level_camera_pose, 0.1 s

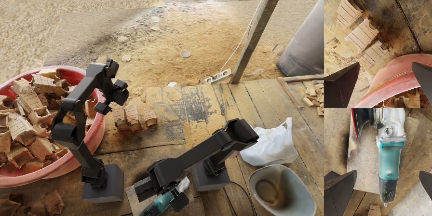R 3 747 117, 1 100 0, 61 -1 -79, 86. L -248 678 490, -1 100 8, -47 7 -88, 75. Camera 1009, -2 83 56, 100 2 0
R501687279501600500561499421086 L438670373499600508453507412075

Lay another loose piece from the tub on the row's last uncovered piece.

L427667367499600508487508401075
